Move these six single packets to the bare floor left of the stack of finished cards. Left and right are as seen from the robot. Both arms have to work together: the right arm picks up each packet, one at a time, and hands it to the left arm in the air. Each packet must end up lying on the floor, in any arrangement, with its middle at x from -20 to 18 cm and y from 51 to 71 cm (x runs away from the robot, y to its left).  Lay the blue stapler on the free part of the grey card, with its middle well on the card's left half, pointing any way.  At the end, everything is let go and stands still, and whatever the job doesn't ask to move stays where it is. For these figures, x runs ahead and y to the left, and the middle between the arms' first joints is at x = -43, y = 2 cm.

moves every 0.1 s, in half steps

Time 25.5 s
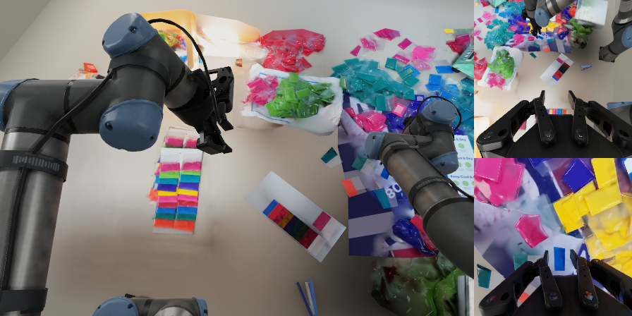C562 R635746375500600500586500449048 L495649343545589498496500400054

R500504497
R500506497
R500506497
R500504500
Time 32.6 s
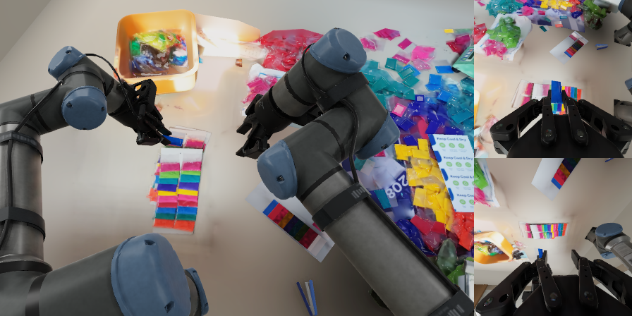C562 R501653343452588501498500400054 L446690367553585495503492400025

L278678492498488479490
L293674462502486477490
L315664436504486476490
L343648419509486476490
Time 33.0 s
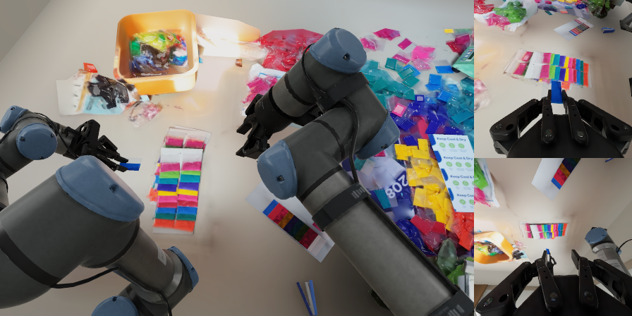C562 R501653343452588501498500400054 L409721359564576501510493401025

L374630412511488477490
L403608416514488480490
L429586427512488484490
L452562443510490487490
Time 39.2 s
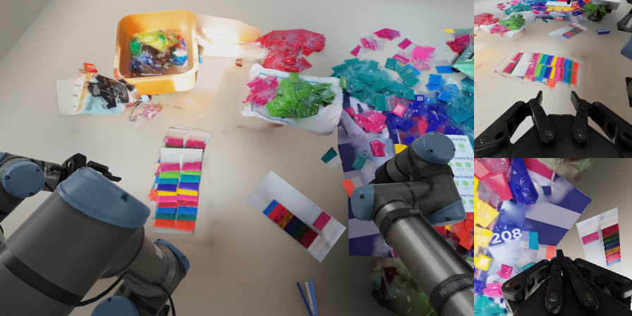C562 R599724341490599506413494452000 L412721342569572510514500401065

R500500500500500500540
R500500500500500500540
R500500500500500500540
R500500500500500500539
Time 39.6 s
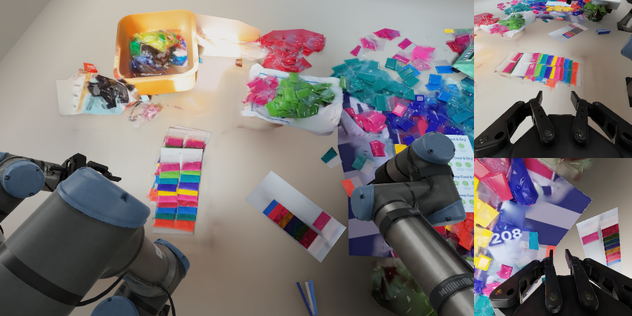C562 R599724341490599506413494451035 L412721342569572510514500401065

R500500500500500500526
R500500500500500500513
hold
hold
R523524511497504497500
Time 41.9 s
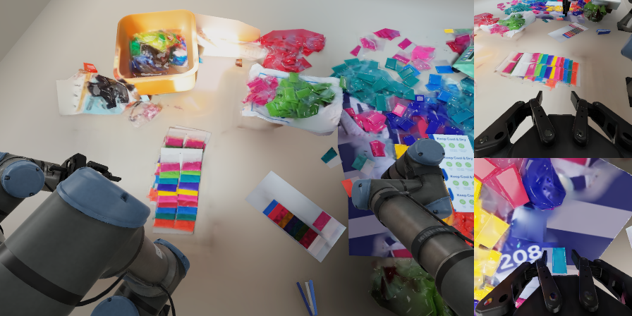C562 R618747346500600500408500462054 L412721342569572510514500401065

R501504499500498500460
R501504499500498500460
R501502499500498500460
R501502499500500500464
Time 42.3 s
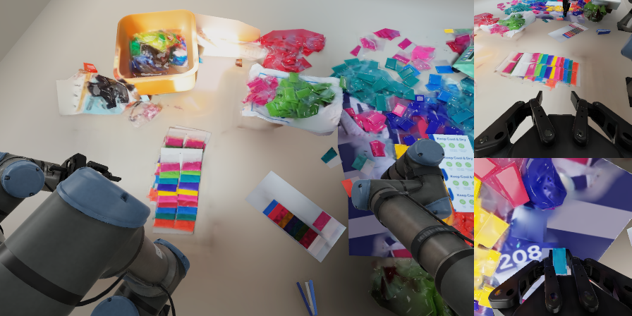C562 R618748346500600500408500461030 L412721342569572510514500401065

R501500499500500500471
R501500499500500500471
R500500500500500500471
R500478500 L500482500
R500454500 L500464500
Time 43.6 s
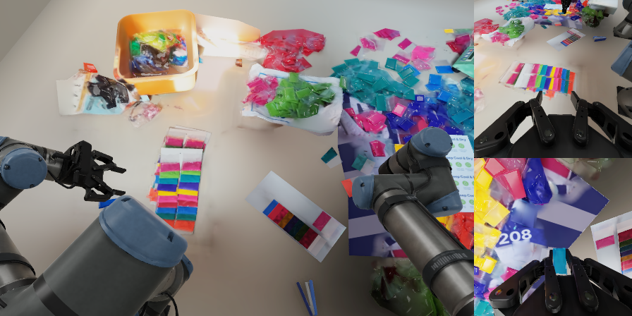C562 R606729345494600503414497449029 L420706342567574509513501401065

R472476501503492503490 L521484501
R476480499501494501490 L517484500
R476480502501494501490 L516484501500502503500
R476480499500494503490 L516484501
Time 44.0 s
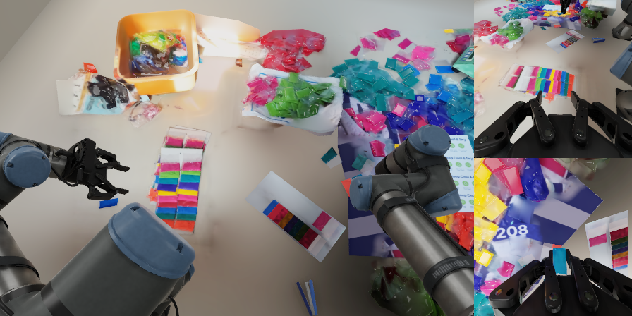C562 R602726345493600504416496445029 L423703342566575508512501401065

R472476501502492504490 L518482501
R472476501503492503490 L520482500
R470476502503492503490 L521482501500500503500
R472478501503492503490 L521482501
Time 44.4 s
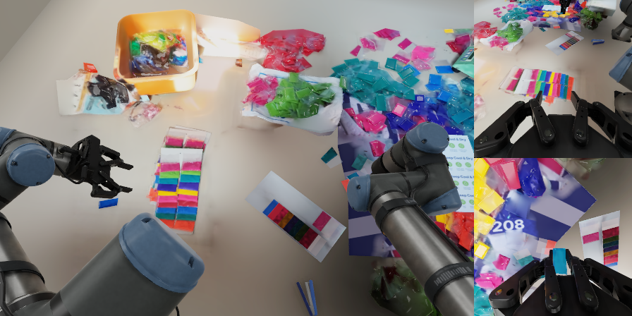C562 R597722345491599505419495441029 L426701342565575508511501401065

R472476501503492503490 L518482501500502503500
R476480502503494503490 L516486501
R476480499502494504490 L516486501500502503500
R475478501502494504490 L518484501
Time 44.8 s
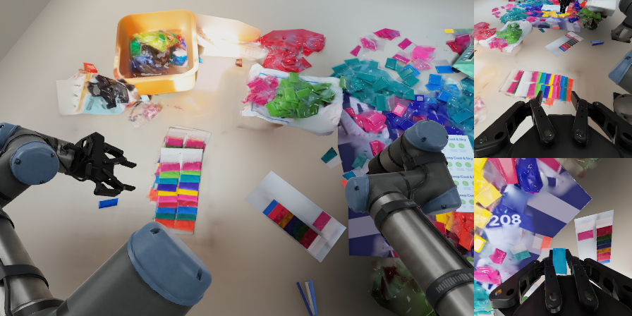C562 R593719345489599505422494438029 L429698343564576507510501401065

R472476501503492503490 L521482501
R470476502503492503490 L520482500500502503500
R472476501503492503490 L520482500
R470476499502492504490 L520482500
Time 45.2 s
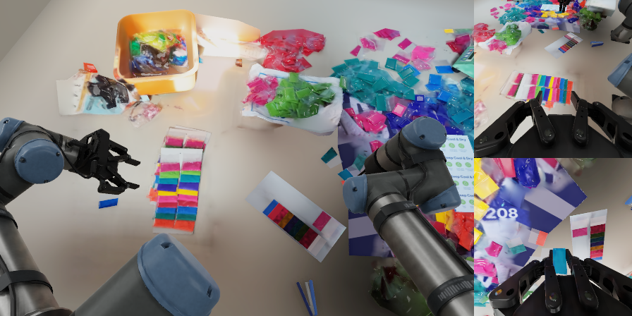C562 R588715345487599506425494434029 L433695343563577507510501400065

R472476501503492503490 L520482500499502501500
R475480501503494503490 L516484501
R475480501503494503490 L516484501
R475478501503494503490 L518486501500500503500
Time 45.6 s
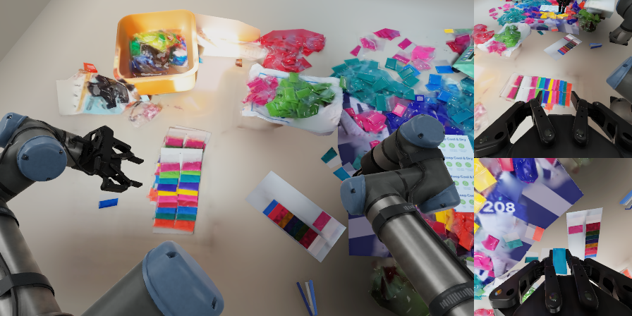C562 R584712345485599507427494431029 L436692343563577506509500400065

R472476501503492503490 L521482501
R472476501503492503490 L521482501502502504500
R470476499502492504490 L518482501
R472476501502492504490 L520484500
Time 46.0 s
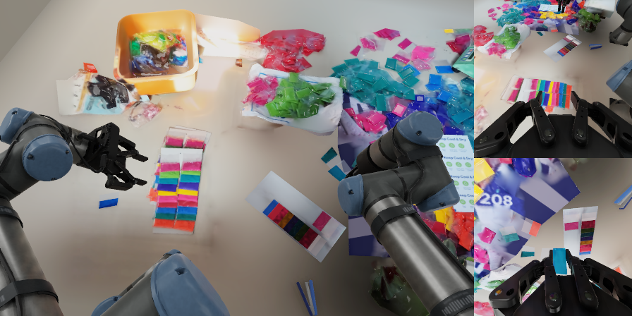C562 R579708344483598507431493428029 L439689343562579506508501400065

R472476501503492503490 L518482501
R476480499501494501490 L517484500499502501500
R476478499501494501490 L517484500
R475478501500494503490 L517484500500502503500
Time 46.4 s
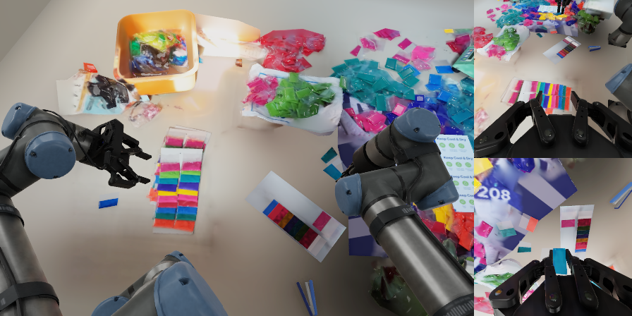C562 R575704344482598507434493425029 L442687343561579505508500400065

R472476501503492503490 L520484500
R470476499503492503490 L521482501500502503500
R470476499503492503490 L520482500
R470476499502492504490 L520482500
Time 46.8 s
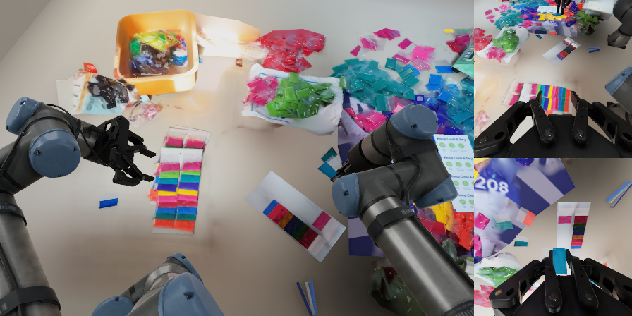C562 R570701344480598507438493422029 L446684343560580505507501400065

R472476501502492504490 L520484500500500503500
R476478499503494503490 L518486501
R476478499503494503490 L516484501500502503500
R476478499503494503490 L516484501
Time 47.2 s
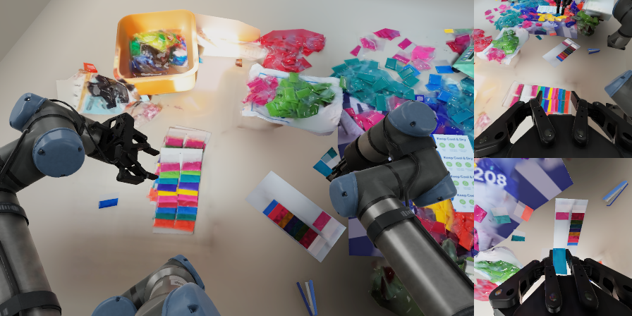C562 R566698344478597508440493420029 L448682343559580504507501400065

R472478501502492504490 L520482500500502503500
R472476501503492503490 L520484500
R470476499503492503490 L520482500
R472476498503492503490 L518482501500502503500
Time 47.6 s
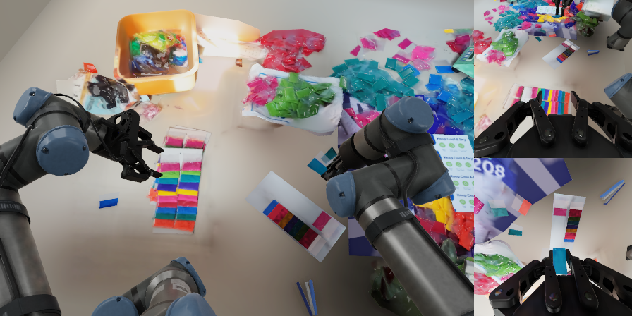C562 R561694344476597508445493417029 L452678343558581504506501400065

R470476499502492504490 L520482500
R476478499502494504490 L517484500
R475478501503494503490 L517486500
R476478499503494503490 L520484500500502503500
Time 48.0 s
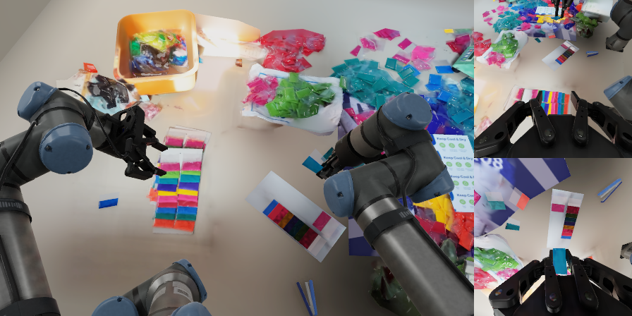C562 R557690343473596508448493415029 L455676343558582503505500400065

R470476499503492503490 L520482500
R473476499502492504490 L520482500
R470476499503492503490 L518482501
R472476501503492503490 L520482500500502503500
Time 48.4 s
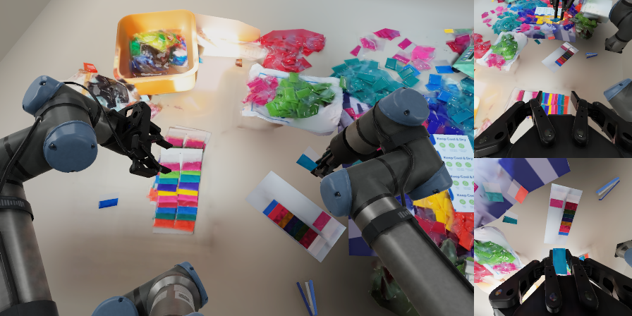C562 R552686343471595508452493412029 L458673343557582503504500400065

R470476499503492503490 L520482500
R476480499500494503490 L518486498
R474480498500494503490 L517486500
R474478498503494503490 L517484500500502503500
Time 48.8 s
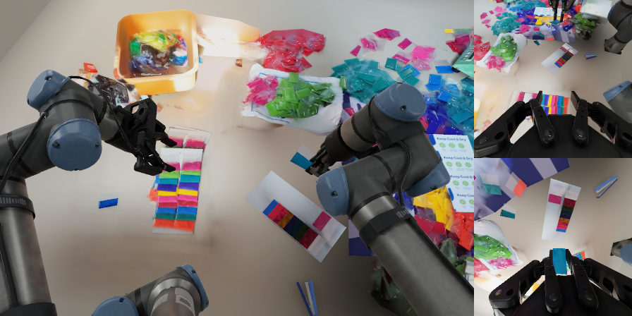C562 R548683343470595507456493411029 L461670343556583502504500400065

R472476501503492503490 L520482500
R472476501503492503490 L520482500
R472476501502492504490 L518482501
R472478498502492504490 L520482500500502503500
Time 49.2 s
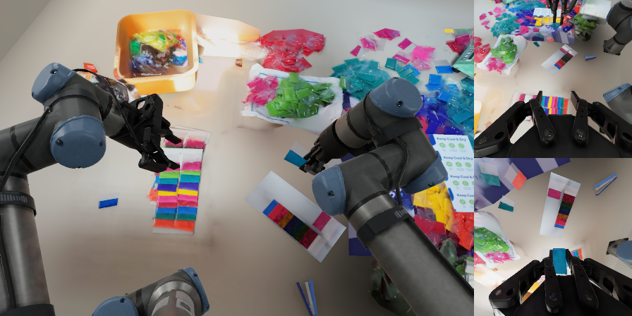C562 R543679343468594507460493408029 L465667343555584502503500400065

R472476498503492503490 L520482500
R474480498501492501490 L517486500
R476480499501494501490 L516486501
R475478501502494504490 L518486498501502501500
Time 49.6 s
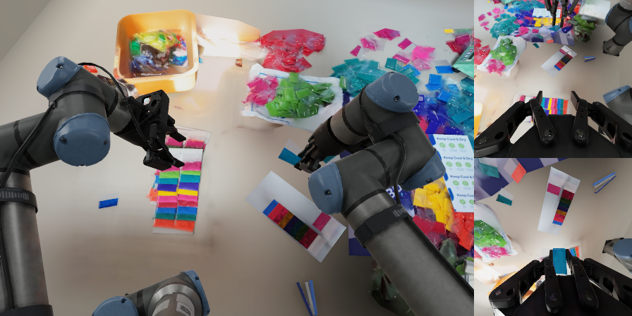C562 R539676343466594507464494407029 L468665343554584501502500400065

R470478499503492503490 L520482500
R470478499503492503490 L520482500500502503500
R473478499503492503490 L520482500
R473478499502492504490 L520484500
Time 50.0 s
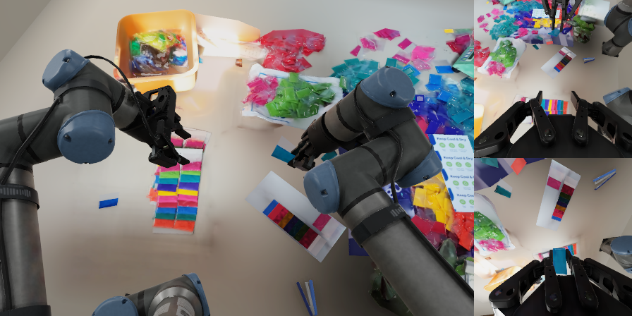C562 R534672343464593507469495405029 L471662343553585501501500400065

R472478498502492504490 L520484500500502503500
R473480499500494503490 L517486500
R476480499501494501490 L517486500
R475480501501494501490 L517484500
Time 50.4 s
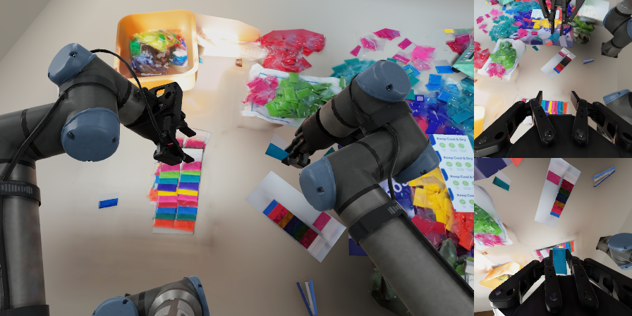C562 R530668342463593506473495404029 L474659343552586501501500400065

R473478499503492503490 L520482500500500503500
R472478501502492504490 L518482498
R472478498502492504490 L518484498500502503500
R470478499503492503490 L520484500
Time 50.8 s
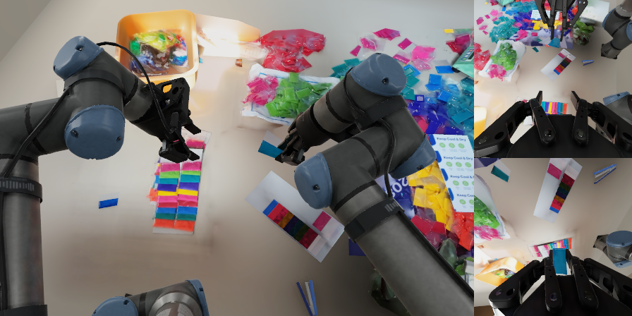C562 R525665342460592505477496403029 L477656343551586501500500400065

R472478498503492503490 L520484500500502503500
R476480499503494503490 L517486500
R476480499500494503490 L516486498
R473480499500494503490 L517484500500502503500
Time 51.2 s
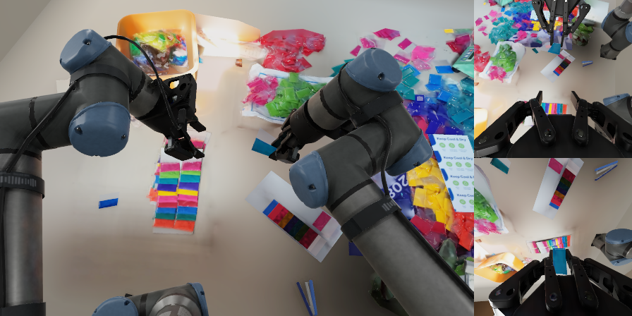C562 R521661342459591505481497402029 L481654343550587500500500400065

R470476499502492504490 L520482500
R470478499503492503490 L520482500
R472478501503492503490 L518484498
R472478501501492501490 L520484500500502503500
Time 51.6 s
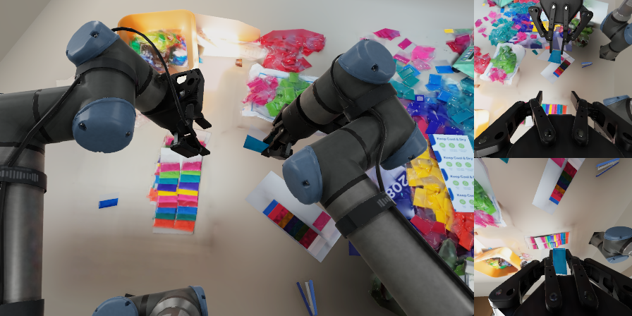C562 R516658342457590504486498401029 L484651343549587500499500400065

R473478499502492504490 L520484500
R476480499502492504490 L517486500
R476482499502492504490 L516486498
R475480501503492503490 L517486497500502503500
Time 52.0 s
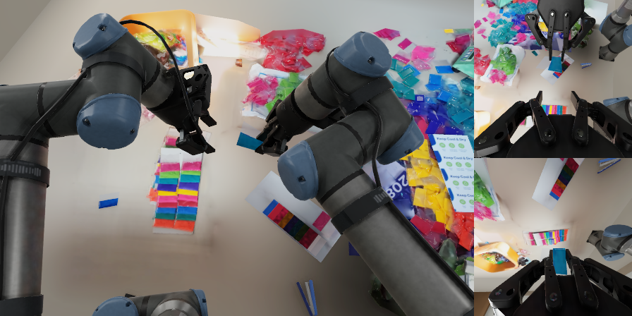C562 R512654342455589503490498400029 L487648343548588499498500400065

R474480498503492503490 L517484497
R479482499503492503490 L516486498
R480484500502492504490 L513488498
R480486500500492503490 L513490498500502503500
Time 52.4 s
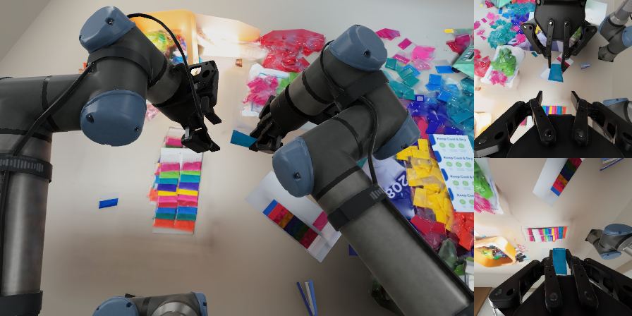C562 R508651342454589502495500400029 L489646343547589499498500400065

R482486499501494501490 L511490500
R484490499501496501490 L510492498
R487490499 L508492500
R489490500 L507494498
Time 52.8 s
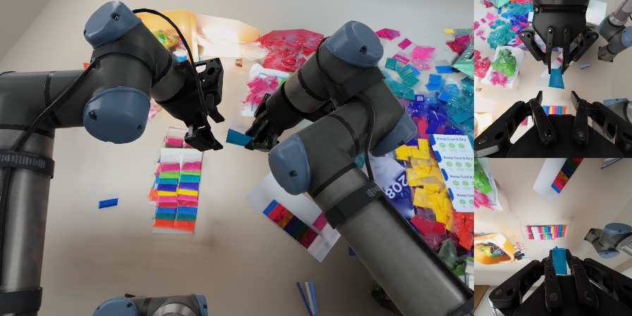C562 R506650342453588501497500400029 L491644343546589499497500400065

R489488500 L507494498
R489492500 L507494498
R489492500 L507492498
R490494499 L507494498
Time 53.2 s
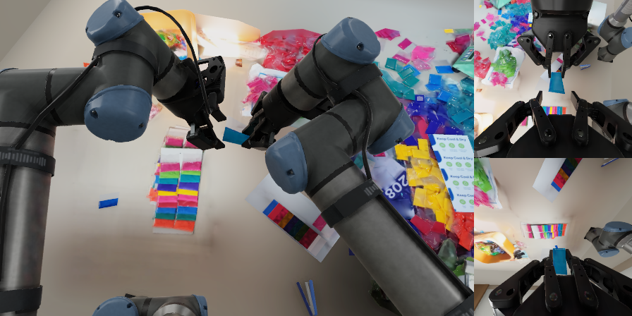C562 R504648342453588501497500400029 L492643343546589499497500400065

R492492500 L507496498
R493494499 L507496498
R494494500 L506494500
R493494499 L504494498
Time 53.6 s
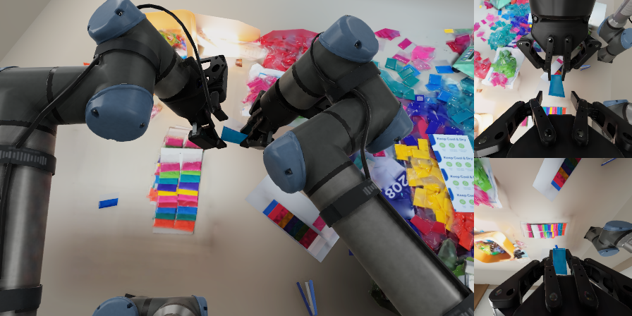C562 R503648342453588501497500400029 L493643343546589499497500400065

R494494500 L504496498
R494496500 L504498498
R494496500 L504498498
R494496500 L504496498
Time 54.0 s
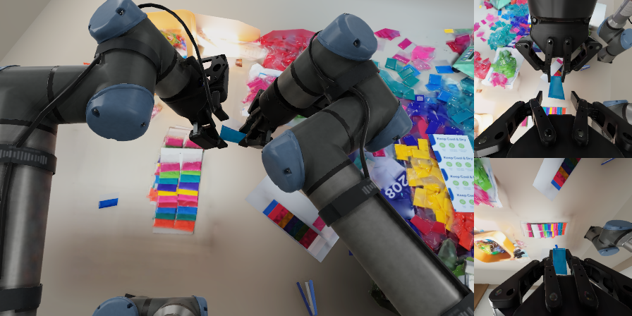C562 R503647342453588501497500400029 L493642343546589499497500400065

R493494499 L504496498
R494496500 L504496498
R493494499 L504498498
R494496500 L506496500
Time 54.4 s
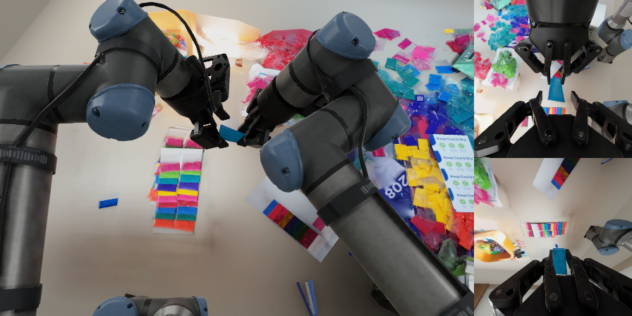C562 R502646342453588501497500400029 L494642343546589499497500400065

R494494500 L506496500
R494496500 L503496500
R496496499
hold
